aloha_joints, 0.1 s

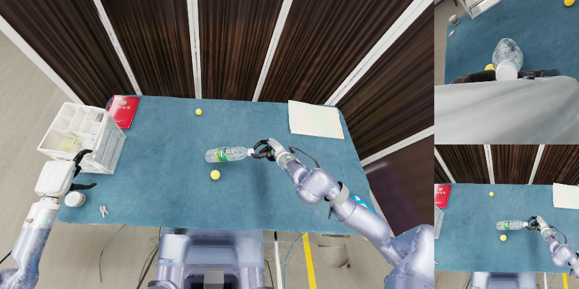R joints 32 -92 60 -100 21 55 -73, 461 -132 156, 8 86 -50, 88 -30 -37, 29, tips -1 93 114, -15 119 140, -18 79 85, -37 77 79, -49 76 65. L joints -5 -64 -3 -93 84 88 7, 316 442 215, 52 -45 -72, 85 18 50, 102, tips 18 68 139, 24 157 142, 28 79 84, 40 80 69, 58 77 63. Camera 150 15 794, 46 0 -89, 8 -100 4
[-0.080, -1.122, -0.047, -1.616, 1.466, 1.537, 0.129, 1.00, 0.018, 0.068, 0.139, 0.024, 0.157, 0.142, 0.028, 0.079, 0.084, 0.040, 0.080, 0.069, 0.058, 0.077, 0.063, 0.551, -1.612, 1.052, -1.746, 0.368, 0.964, -1.268, 0.28, -0.001, 0.093, 0.114, -0.015, 0.119, 0.140, -0.018, 0.079, 0.085, -0.037, 0.077, 0.079, -0.049, 0.076, 0.065]

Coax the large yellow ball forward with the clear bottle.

[-0.080, -1.122, -0.047, -1.616, 1.466, 1.537, 0.129, 1.00, 0.018, 0.068, 0.139, 0.024, 0.157, 0.142, 0.028, 0.079, 0.084, 0.040, 0.080, 0.069, 0.058, 0.077, 0.063, 0.764, -1.564, 1.063, -1.744, 0.435, 1.158, -1.306, 0.00, -0.001, 0.093, 0.114, -0.015, 0.119, 0.140, -0.018, 0.079, 0.085, -0.037, 0.077, 0.079, -0.049, 0.076, 0.065]
